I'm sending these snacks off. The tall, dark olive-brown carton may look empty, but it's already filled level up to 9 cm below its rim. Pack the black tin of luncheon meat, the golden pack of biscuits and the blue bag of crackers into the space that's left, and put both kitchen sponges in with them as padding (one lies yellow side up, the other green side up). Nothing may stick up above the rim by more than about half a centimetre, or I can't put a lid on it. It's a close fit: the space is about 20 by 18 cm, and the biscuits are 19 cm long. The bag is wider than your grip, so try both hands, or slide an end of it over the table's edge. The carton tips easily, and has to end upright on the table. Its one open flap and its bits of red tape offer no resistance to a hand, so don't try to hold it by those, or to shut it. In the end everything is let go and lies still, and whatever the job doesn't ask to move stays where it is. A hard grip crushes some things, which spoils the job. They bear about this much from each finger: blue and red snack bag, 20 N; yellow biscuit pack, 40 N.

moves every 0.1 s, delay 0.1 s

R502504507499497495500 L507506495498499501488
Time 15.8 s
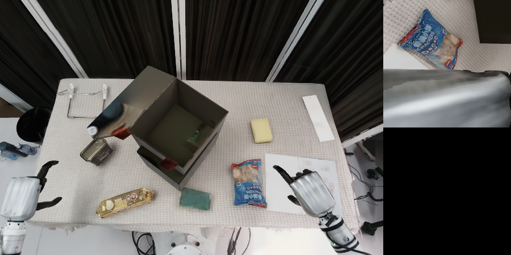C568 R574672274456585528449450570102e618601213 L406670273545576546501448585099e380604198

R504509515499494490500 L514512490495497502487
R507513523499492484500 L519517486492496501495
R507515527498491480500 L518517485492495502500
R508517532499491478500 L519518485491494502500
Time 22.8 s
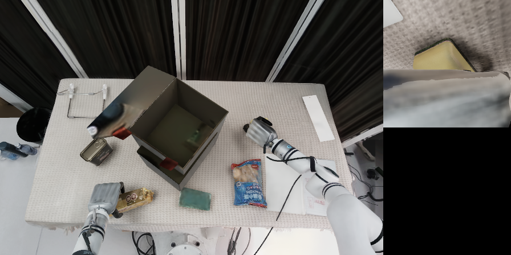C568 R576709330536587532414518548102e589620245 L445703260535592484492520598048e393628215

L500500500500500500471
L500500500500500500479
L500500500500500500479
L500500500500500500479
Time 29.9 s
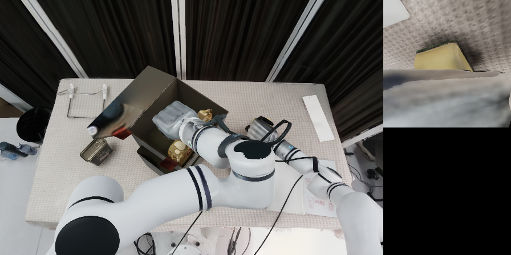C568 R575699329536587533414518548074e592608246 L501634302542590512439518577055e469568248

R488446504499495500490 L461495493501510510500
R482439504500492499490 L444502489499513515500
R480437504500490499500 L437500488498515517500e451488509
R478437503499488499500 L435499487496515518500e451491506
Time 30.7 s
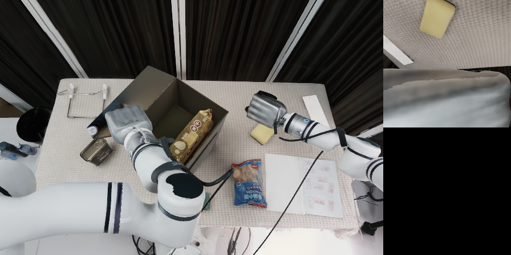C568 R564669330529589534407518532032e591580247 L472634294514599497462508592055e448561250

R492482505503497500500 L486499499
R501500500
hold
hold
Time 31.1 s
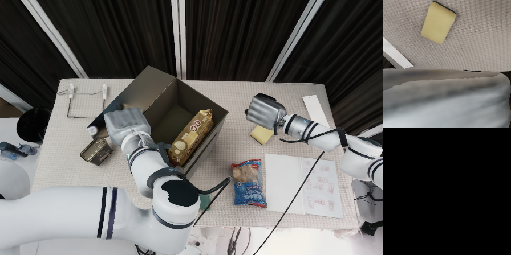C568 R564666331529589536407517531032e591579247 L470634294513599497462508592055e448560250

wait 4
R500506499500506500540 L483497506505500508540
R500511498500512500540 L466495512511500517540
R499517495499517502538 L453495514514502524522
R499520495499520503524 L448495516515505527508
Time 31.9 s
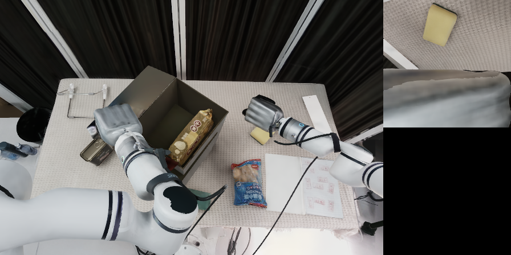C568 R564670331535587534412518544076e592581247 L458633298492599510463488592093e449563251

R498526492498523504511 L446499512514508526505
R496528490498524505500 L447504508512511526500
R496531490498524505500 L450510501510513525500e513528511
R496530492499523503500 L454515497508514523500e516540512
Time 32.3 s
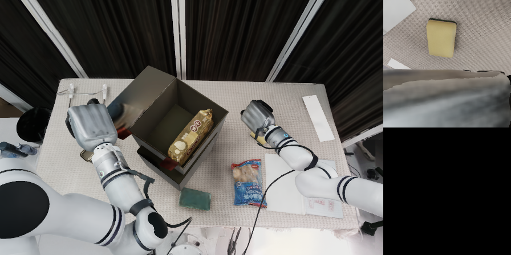C568 R565680328542589521431516570085e589588250 L437634301462587531485461591095e453574255

R497529492500520502500 L457522492504515522500
R496529493501519502500 L461529488502516520500
R498528494501515501500 L470540486499518520500e543589490
R497526494500511501500 L476545487496518523500e529599478
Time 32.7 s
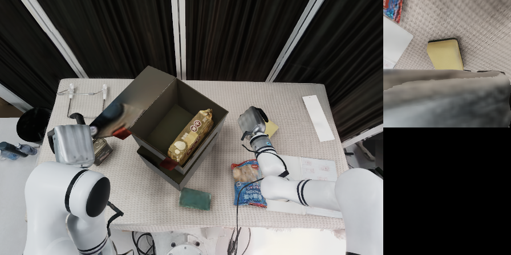C568 R565694325545589509453515587085e578598255 L420649296448571547522458588095e461604254

R498514497500506501500 L491558491493517523500
R497503500 L503566496492517524500
R499498502 L514569500492514522500
L519569502493511521500
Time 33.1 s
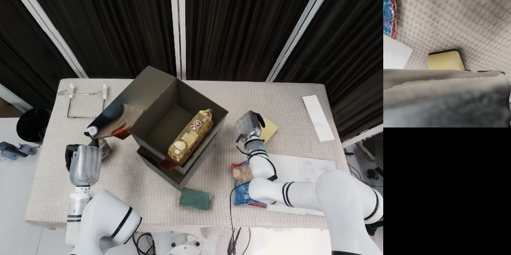C568 R564696324544589507456515588085e575602256 L422675296435554553552481583095e460630246

L521563503495508517500
L519559501497506515500
L515545499499504512500
L510534497499502510500
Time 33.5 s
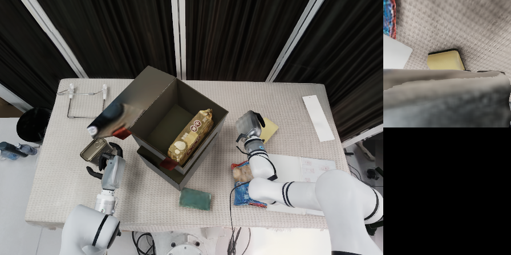C568 R564696324544589507456515589085e575602256 L428694297428540557561497579095e450639242

L505518498499501505500
L502508498
hold
hold
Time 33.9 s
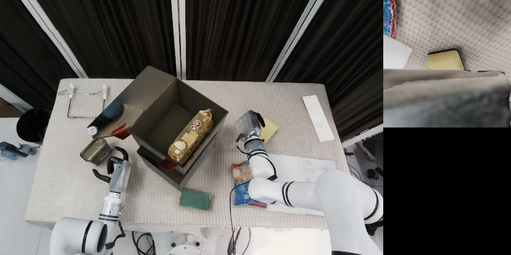C568 R564696324544589507456514589085e576603255 L429698297427537557562501578095e444642239

hold
R514504502
R528507504
R533513504
R526514505
R518515503
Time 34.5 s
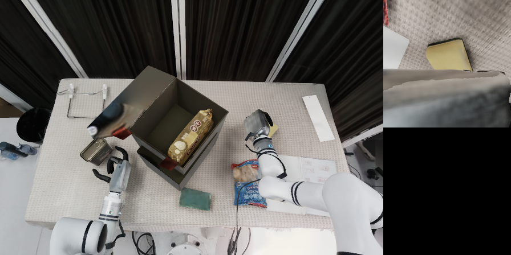C568 R575700327544590508456513589085e580606254 L429698297427537557562500579095e444642239

R510509500
R506509501
R504511503
R505512502
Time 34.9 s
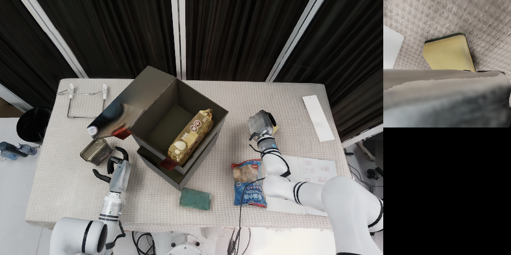C568 R577703329544590508456514589085e581609253 L429698297427537557562500579095e444642239

R504510501
R504508501
R502505500
R502506499
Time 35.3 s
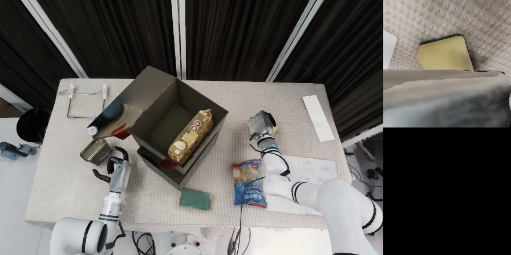C568 R578706330544590508456514589085e580613252 L429698297427537557562500579095e444642239

R502507500
R503509500
R502506499
R501504498
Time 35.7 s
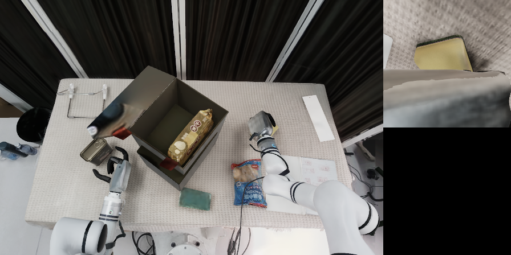C568 R579708330544590508456514589085e580614252 L429698297427537557562500579095e444642239

R501502499
hold
R501501499
R501501498
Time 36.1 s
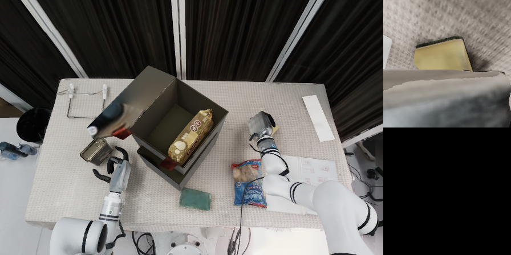C568 R579708330544590508456514589085e580615251 L429698297427537557562500579095e444642239

hold
hold
hold
hold
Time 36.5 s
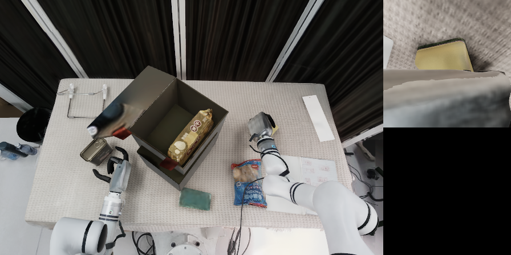C568 R579709329544590507456514589086e580615251 L429698297427537557562500579095e444642239

R500500500500500500460
R500500500500500500460
R500500500500500500471
R500500500500500500474
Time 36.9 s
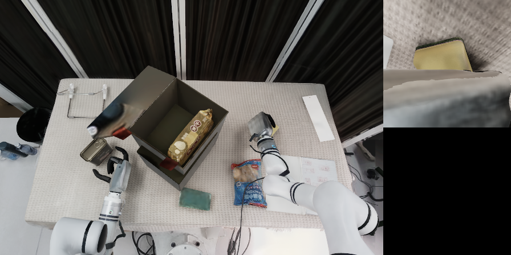C568 R579709329544590507456514589067e580614251 L429698297427537557562500579095e444642239

R500500500500500500474
R500500500500500500474
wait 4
R500496500
R500492500
R500478502
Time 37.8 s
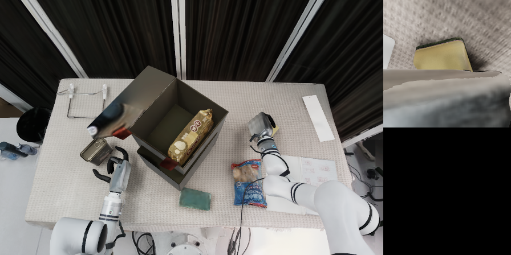C568 R579707329544589507456515588067e581610252 L429698297427537557562500579095e444642239

R500466502
R495453503501495499490
R489446501500490499490
R484439501499486498490
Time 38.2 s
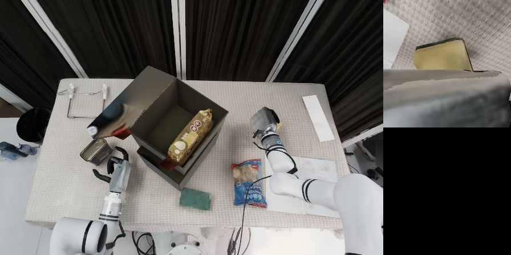C568 R575688328544589510447516583067e585593251 L429698297427537557562500579095e444642239

R482436500499483498490
R478435499499480497490
R477435499499478496490
R473436500499477496490
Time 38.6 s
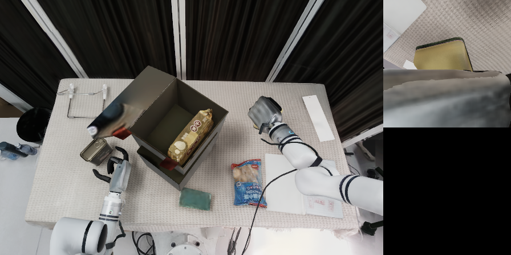C568 R565663327542588521426520564067e592574244 L429698297427537557562500579095e444642239

R473444499499477496490
R487463500501486496490
R494469505503490495490
R489476501500489496490
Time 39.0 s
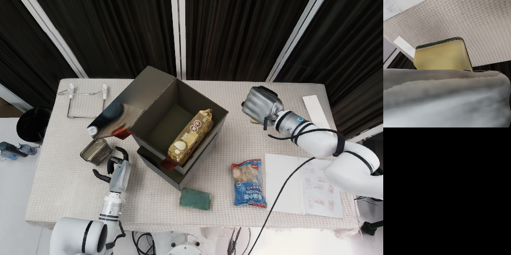C568 R558649326539588527415522548067e594564237 L429698297427537557562500579095e444642239

R479464501502480493490e467463500
R467459500503474492490
R459458500504473492490
R449468499503474494490
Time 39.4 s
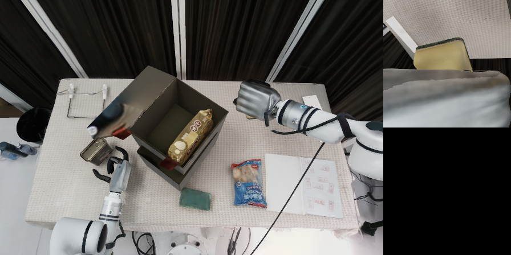C568 R546636325535585539407529523067e586556237 L429698297427537557562500579095e444642239

R441473498503474494490
R435486496502474495490
R433494496503475495490
R439500496503477496490
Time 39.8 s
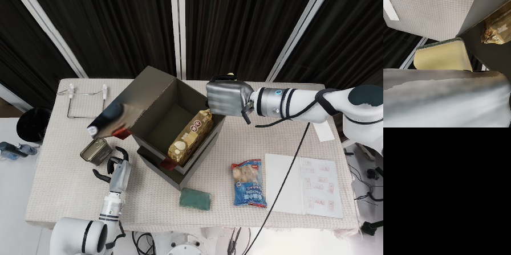C568 R522629324525581554407536490067e575556242 L429698297427537557562500579095e444642239

R443501496502477496490
R451501496502479497490
R455500496503481497490
R463501496502485498490
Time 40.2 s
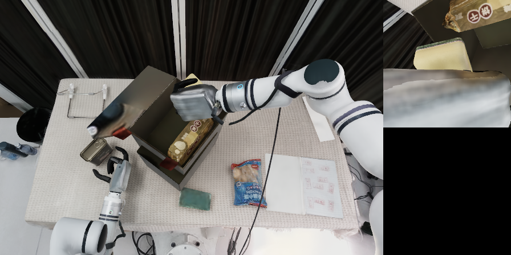C568 R503629323512577562416541466067e564563249 L429698297427537557562500579095e444642239

R467500496501488499490
R481501497500493499490
R491501498
R498500500
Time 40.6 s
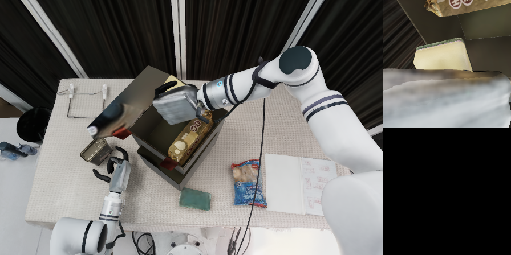C568 R495629322506577564420542457067e558568253 L429698297427537557562500579095e444642239

R498500499
hold
hold
hold
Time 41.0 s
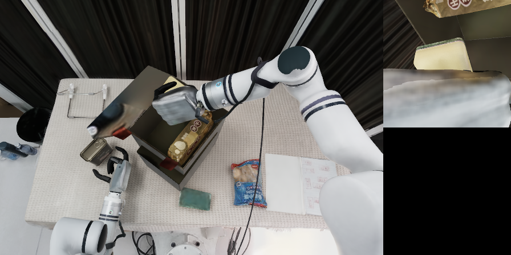C568 R495629322506577564420542457066e557569253 L429698297427537557562500579095e444642239

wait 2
R500502501 L499500501
R500505502 L498500502
R500508502 L497501502
R501508502501500500490 L497501502e485500500
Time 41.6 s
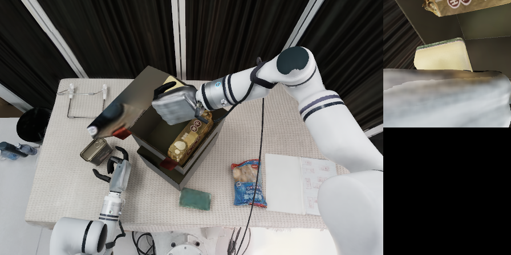C568 R494631323506576565421543457066e557569253 L429699297427537557562500578095e442642239

R501508502 L497501502e483500500
R501508501 L496501502
R500508501 L497501502
R500508501500499500490 L497501502
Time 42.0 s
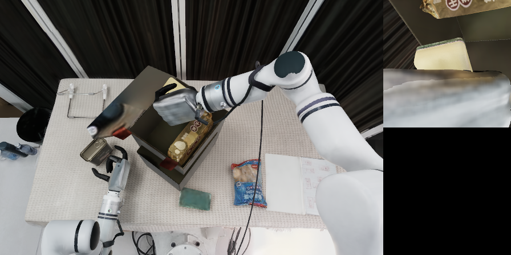C568 R495633324506575565421543457066e557571254 L428699298427537557562500579095e438642239

R500507502 L497501502e487500498
R500508501 L497501502e485500498
R501509501 L496501502
R501509501500500499490 L497501502
